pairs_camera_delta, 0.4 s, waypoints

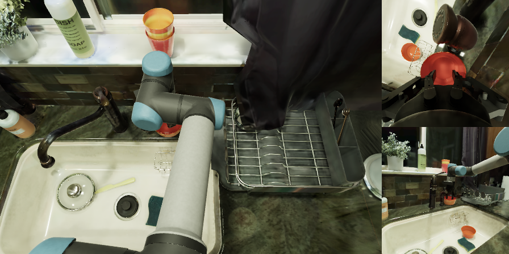R -84 -31 873, 1 45 89, -42 -81 41, 45. Camera 823, -1 -45 -89

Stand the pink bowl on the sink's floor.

position x=+0 y=+10 z=+17 rotation rx=-0.1 ry=+0.0 rz=+0.1 grip=+1
